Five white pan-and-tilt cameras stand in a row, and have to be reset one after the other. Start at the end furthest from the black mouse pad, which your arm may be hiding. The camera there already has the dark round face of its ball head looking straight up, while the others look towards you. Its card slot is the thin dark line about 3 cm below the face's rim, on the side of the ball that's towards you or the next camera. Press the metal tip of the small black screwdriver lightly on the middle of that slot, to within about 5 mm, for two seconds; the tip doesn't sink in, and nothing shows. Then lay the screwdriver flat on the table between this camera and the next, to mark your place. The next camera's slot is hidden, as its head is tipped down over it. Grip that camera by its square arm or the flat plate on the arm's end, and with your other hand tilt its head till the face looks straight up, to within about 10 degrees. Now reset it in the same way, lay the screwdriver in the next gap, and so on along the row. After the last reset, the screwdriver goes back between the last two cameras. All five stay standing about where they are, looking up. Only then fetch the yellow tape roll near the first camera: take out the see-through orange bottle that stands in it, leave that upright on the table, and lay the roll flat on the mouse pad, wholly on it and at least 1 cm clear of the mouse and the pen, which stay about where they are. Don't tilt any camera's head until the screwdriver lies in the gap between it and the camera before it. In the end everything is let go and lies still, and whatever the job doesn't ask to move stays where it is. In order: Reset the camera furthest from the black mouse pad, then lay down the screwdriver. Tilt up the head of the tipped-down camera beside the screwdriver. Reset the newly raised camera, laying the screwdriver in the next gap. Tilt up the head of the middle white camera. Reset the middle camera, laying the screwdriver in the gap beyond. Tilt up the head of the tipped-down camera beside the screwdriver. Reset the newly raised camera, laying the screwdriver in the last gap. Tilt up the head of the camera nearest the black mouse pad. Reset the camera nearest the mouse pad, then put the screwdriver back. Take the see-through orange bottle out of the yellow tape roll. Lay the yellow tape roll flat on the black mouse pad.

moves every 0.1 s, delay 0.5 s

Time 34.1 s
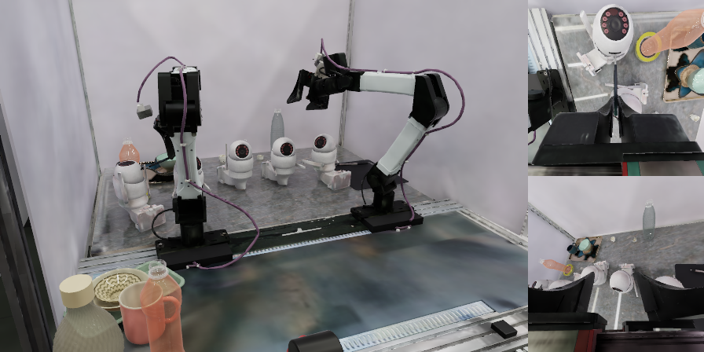C522 R529569601443528577581536547086 L424597536442581496478489597007

hold
hold
hold
hold
hold
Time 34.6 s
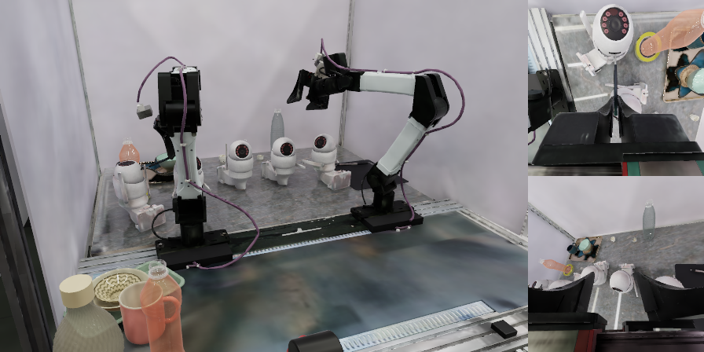C522 R529569601443528577581536547086 L424597536442581496478489597007

hold
hold
hold
hold
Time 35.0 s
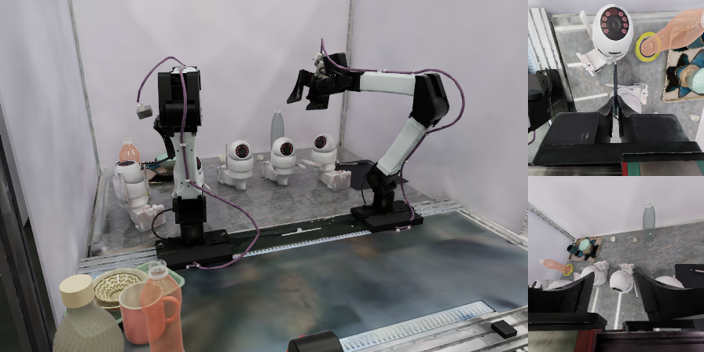C522 R529569601443528577581536547086 L424597537442581496478490597007

hold
hold
hold
hold
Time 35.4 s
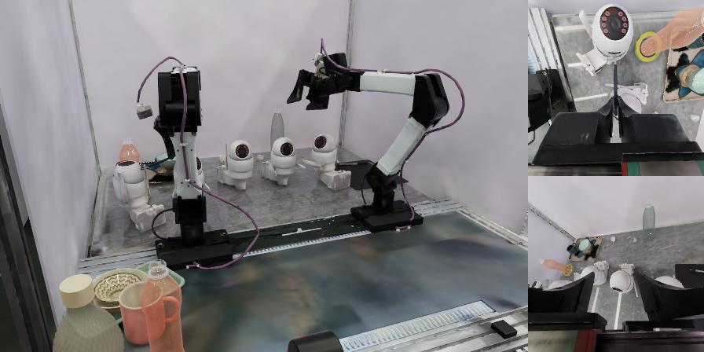C522 R529569601443528577581536547086 L424597537442581495478490597007

hold
hold
hold
hold
